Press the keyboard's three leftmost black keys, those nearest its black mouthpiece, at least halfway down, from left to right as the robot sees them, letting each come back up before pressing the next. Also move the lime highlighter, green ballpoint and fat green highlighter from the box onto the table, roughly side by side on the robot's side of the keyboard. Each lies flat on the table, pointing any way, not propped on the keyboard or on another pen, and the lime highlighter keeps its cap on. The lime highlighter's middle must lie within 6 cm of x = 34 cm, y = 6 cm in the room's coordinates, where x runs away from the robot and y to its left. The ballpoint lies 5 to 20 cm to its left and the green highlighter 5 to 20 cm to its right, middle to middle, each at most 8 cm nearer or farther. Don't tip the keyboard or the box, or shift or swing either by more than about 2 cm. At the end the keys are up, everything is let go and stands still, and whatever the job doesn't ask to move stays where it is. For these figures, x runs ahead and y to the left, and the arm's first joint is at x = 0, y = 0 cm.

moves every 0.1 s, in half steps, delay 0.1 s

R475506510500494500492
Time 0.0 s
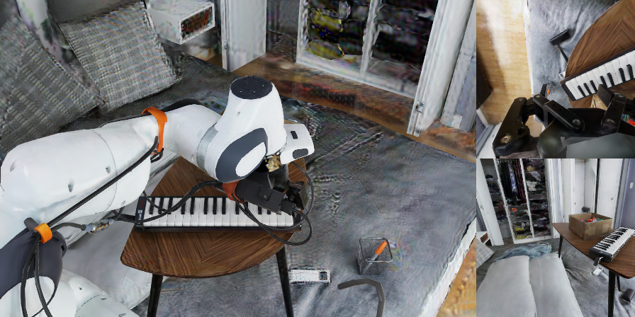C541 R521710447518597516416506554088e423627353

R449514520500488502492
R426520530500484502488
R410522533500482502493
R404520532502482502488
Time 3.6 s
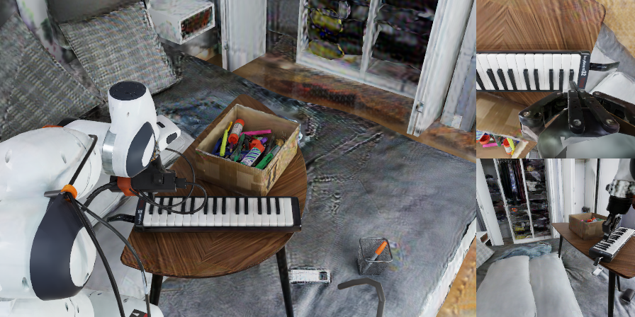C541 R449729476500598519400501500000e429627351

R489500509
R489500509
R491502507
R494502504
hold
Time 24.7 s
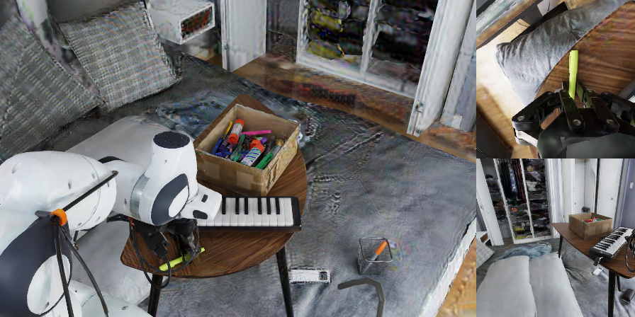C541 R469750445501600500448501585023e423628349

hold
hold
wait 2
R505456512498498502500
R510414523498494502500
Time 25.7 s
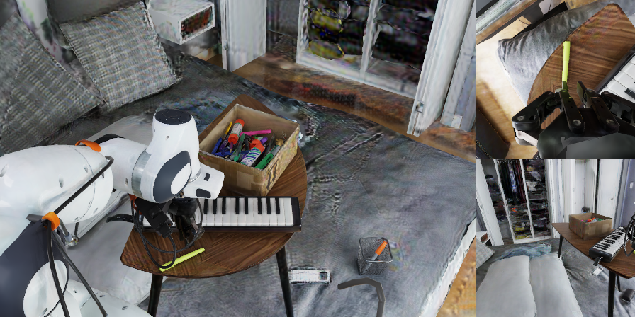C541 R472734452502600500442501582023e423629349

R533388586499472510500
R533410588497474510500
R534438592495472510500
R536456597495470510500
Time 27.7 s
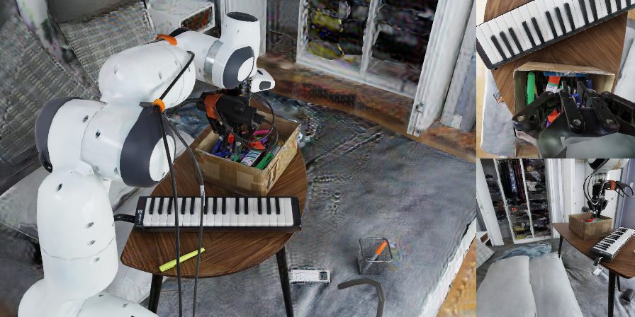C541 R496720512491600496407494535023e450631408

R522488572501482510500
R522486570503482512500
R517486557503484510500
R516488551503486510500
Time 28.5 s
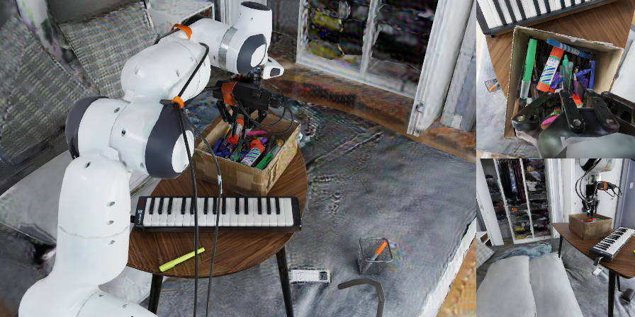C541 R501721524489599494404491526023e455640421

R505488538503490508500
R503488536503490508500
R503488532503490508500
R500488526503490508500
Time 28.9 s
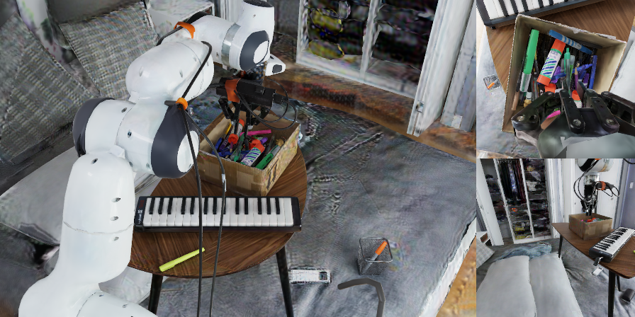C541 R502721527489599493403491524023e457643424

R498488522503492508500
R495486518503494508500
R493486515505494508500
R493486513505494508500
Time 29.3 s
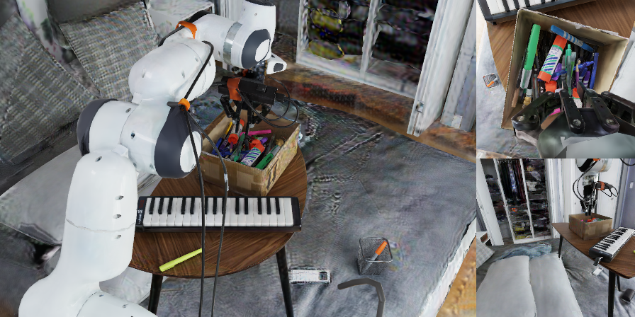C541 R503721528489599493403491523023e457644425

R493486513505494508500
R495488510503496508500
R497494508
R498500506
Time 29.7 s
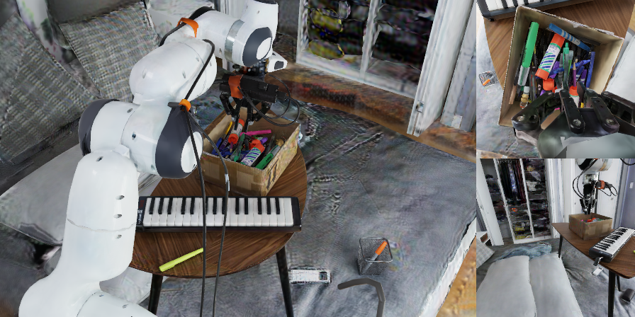C541 R502719529486599494403488521023e458645426

R500502502
hold
hold
hold
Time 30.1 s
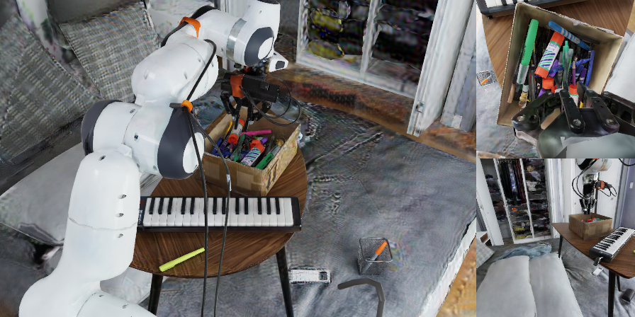C541 R502720530486599494403487520023e458646427

hold
R498522496
R496548496500498498500
R496562496
R498570498
R498560496
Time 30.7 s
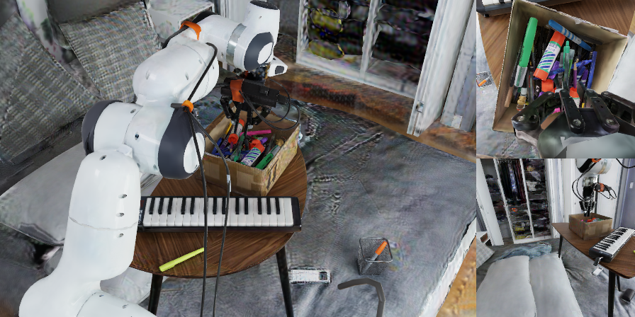C541 R502726530485599493403487520023e459646427

R500548496
R498538494
R497532492
R498524494
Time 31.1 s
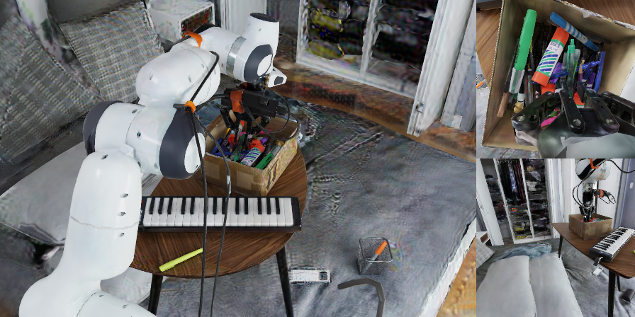C541 R502732530485599493403487520023e459647428

R498516494
R498508496504500496477
R498506496504500496477
R498504496504500496481
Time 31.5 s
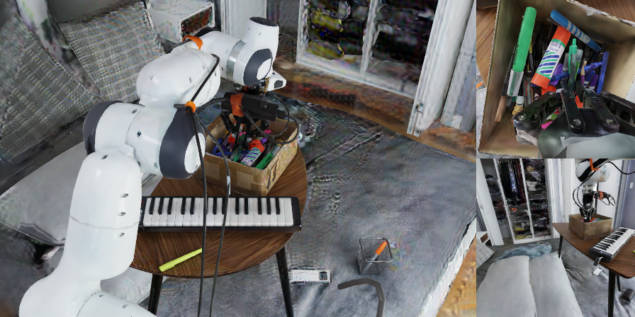C541 R502733529485599493403487520010e459647428

R498504494504500496490
R498504494502500496492
R498504494502500498492
R498504494500500498492
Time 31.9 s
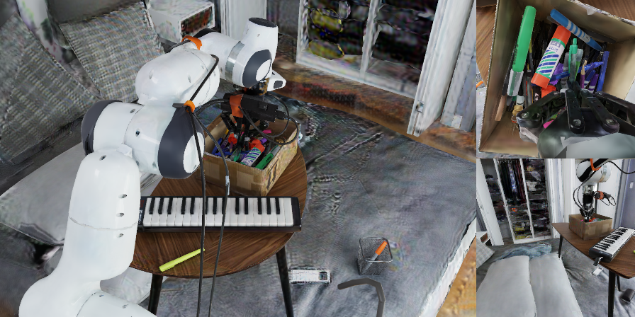C541 R502733529486599495403487520008e458646427

R498502494
R498502494
R500502496
R502502496
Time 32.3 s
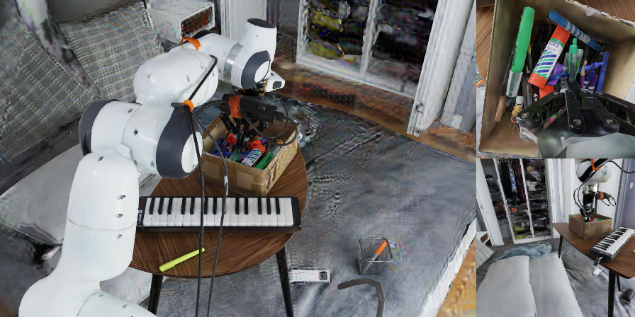C541 R501733529486599495403487520008e458645426

R502480496
R502456496
R495410486
R492368479
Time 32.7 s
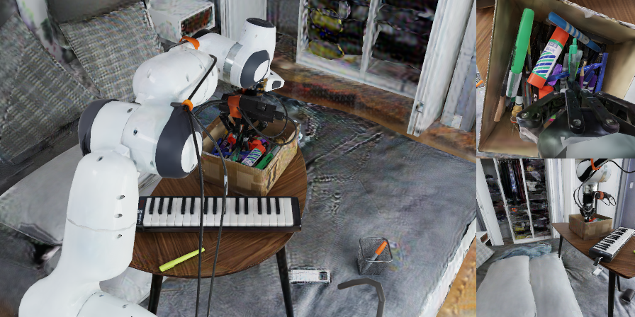C541 R500731528486599494403487519008e457644425

R497382482
R501416488
R506458496
R510486499
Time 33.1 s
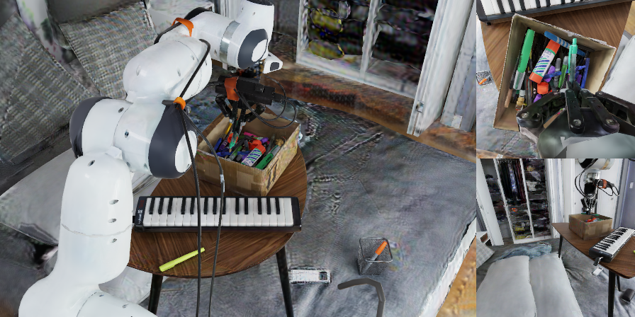C541 R499717526486599495402487518008e456641422

R510494501
R510494503
R510494505
R509494507
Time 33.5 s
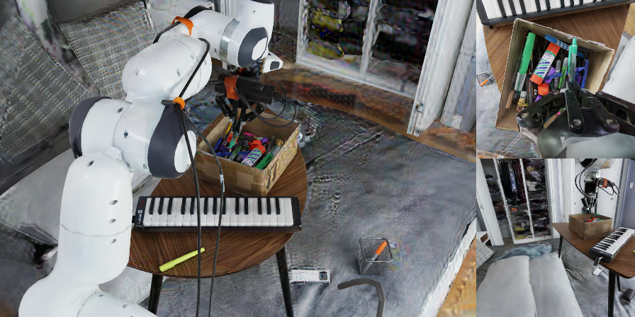C541 R499717525486599494403488519008e456641421

R507496507
R504498506
R502498504
hold
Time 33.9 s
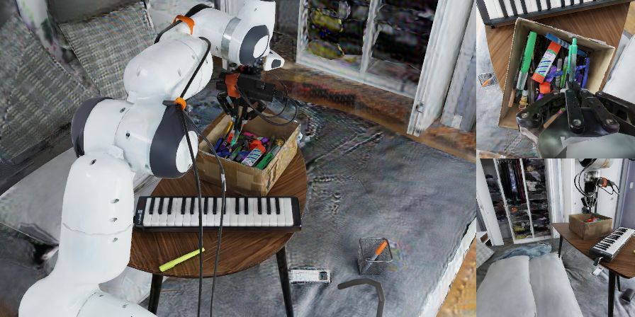C541 R500717526487599494403488520008e456641422

hold
hold
hold
R484500473500508498492
R470500450500516498492
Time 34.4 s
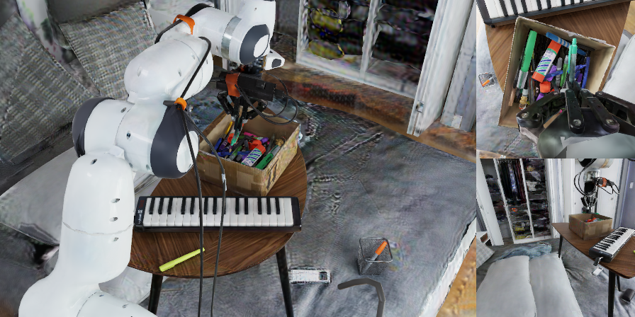C541 R500716526487599494403488521008e456641422

R454500426500522496492
R442496410503526494492
R436496401503526494492
R431496393505528494492
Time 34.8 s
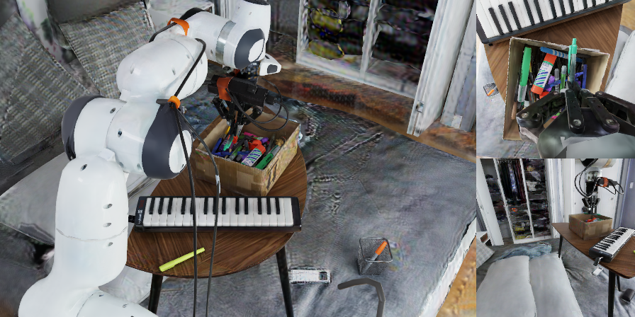C541 R495716519487599493406490532008e453636415

R433500391505528494492
R435502391505528492492
R435504391505528492492
R433506393505528492492
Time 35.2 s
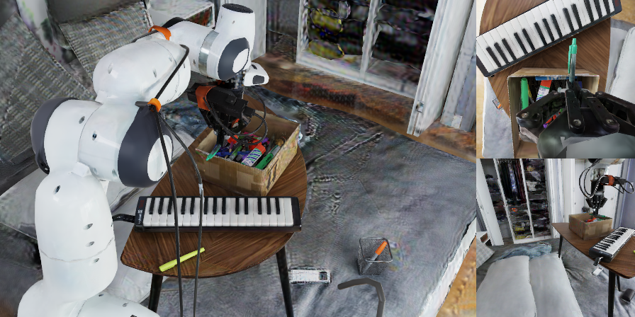C541 R488715506489599494411493546008e447628401

R433506395505528494492
R433506397505528494492
R436508399507528491492
R436510399507528491492
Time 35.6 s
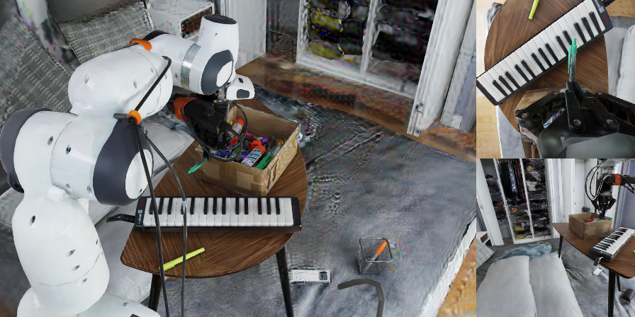C541 R480716493491599495419495558008e441624387

R436516401507528491492
R438520403507526491492
R440530405507526491492
R442536406507526489492
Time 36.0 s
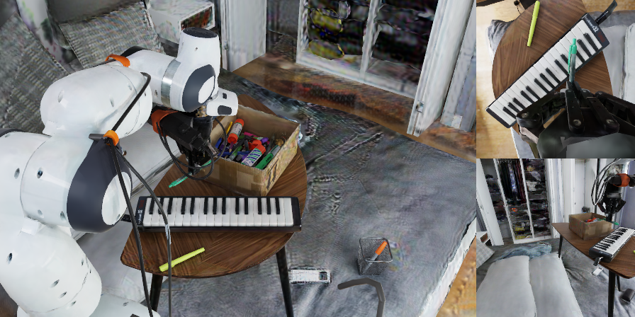C541 R472717481492600496427497569008e436623374

R444542408507526489492
R448544408507526489492
R450546410507528489492
R455546411507528491492
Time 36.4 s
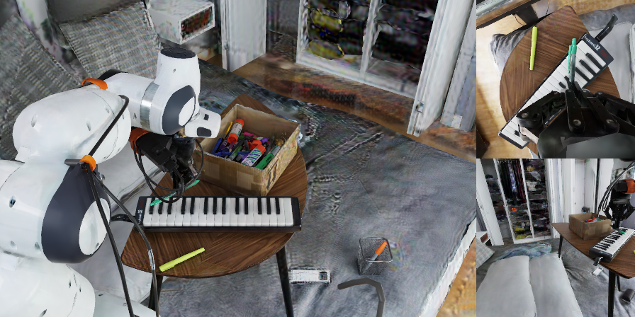C541 R464723469495600496437500578008e431625362

R455546413507528491492
R455548413507528491492
R458558423509526491492
R462568433509524493492
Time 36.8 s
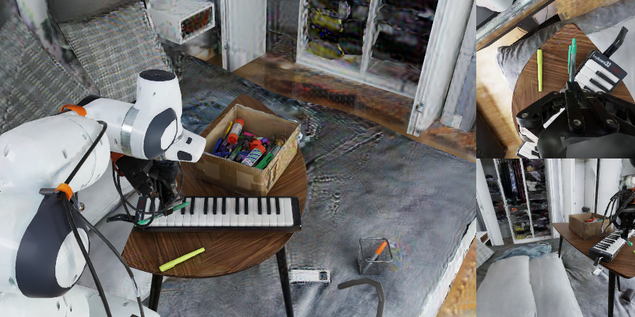C541 R458729458499600495447504585008e426627351

R474556454510516497492
R484560471510510499492
R491558485510506499492
R491560491508506501492
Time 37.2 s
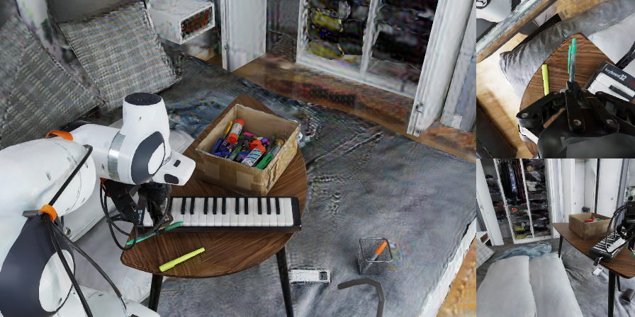C541 R455737452500600496452504588008e424629346

R492550495508504501492
R494544497506504502492
R494540498506504502492
R494538498504504502492
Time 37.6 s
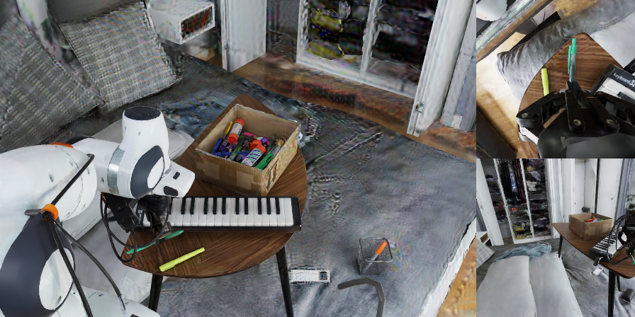C541 R455742451501600497452503588008e424629347

R494534498
R494532498
R494530498506504502492
R494530498506504502492
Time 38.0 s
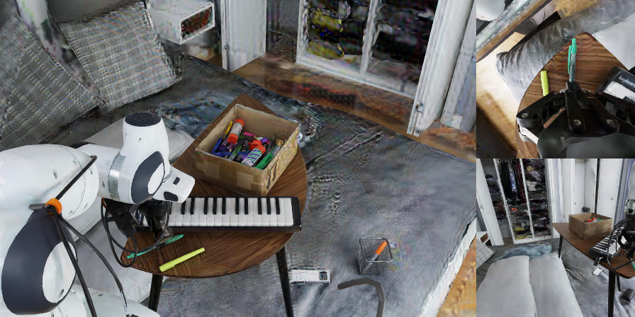C541 R455745451501600497452503588008e424629348

R494528497506502502492
R496526496
R496522496504502502521
R494518498504502502521
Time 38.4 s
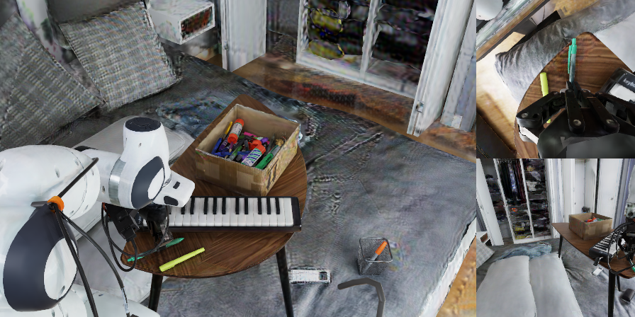C541 R455747451501600497453503588009e424628349

R494514500504502502520
R494512500504502502511
R496512500
R496512500506502502500
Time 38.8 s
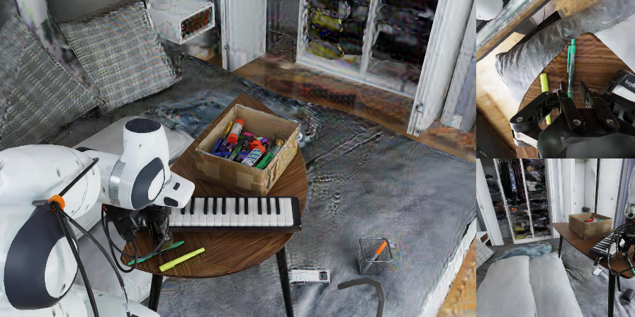C541 R454748451500600497453502588029e424628349

R498510498
R500508498
hold
hold
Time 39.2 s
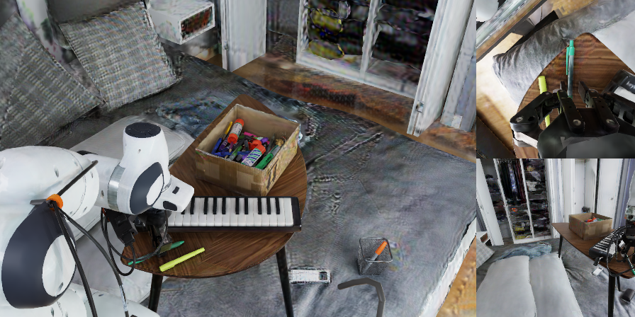C541 R454750451500600499454501589029e424628350

R500496500
R500496500
R500496498
R500496498
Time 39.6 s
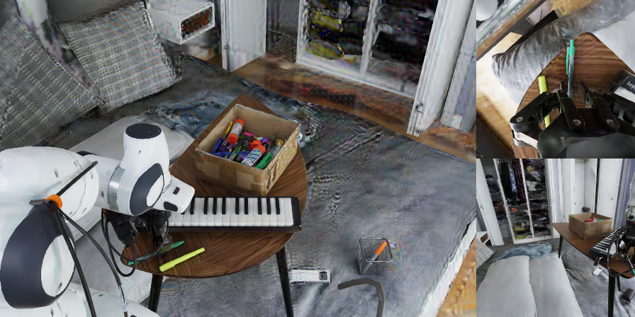C541 R454750451500600500453500588029e423628349

hold
hold
hold
hold
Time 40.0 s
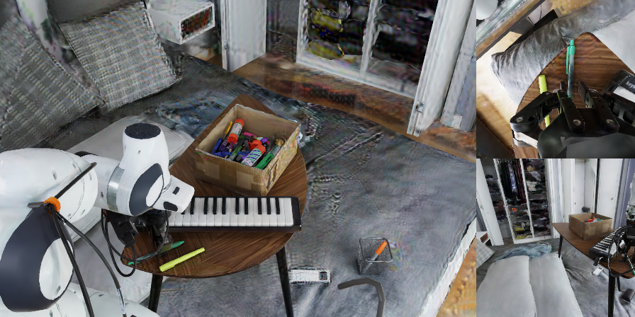C541 R454749451500600500453500588029e423629348

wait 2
R507456507496498500500
R515412517496496500500
R535378535494490498500
R556360552492486497500
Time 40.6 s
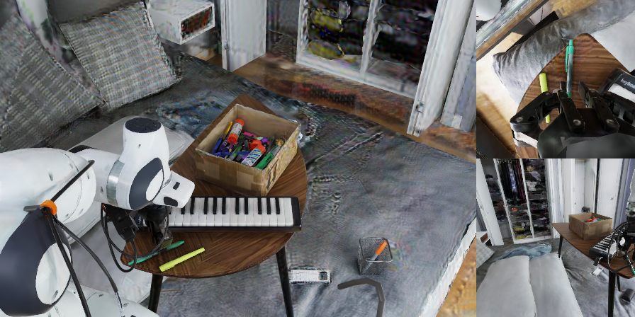C541 R454742452499600499452500587029e422629348

R569366557488484495500
R577380560486484495500
R577408562484484495500
R579432564482484495500
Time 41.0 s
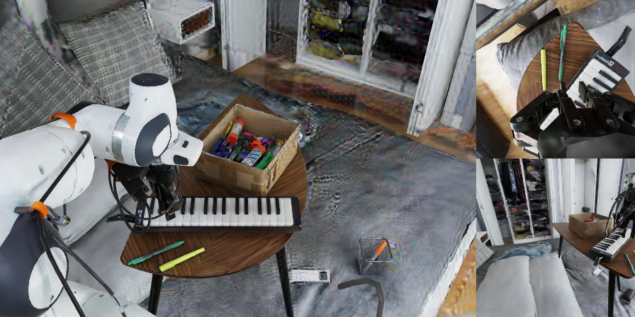C541 R462722460502600498444502583029e423628350

R582460568482484495500
R586478571480482496500
R590494575479482494500
R595502577479482494500
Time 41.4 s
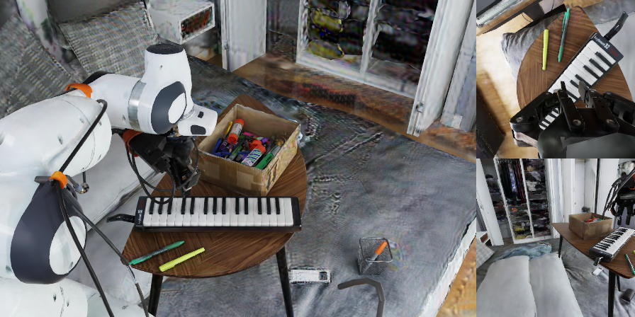C541 R471715468504600494437507577029e427625362

R595506577479484494500
R595508577479484494500
R595508577481484494500
R595508577481482494500
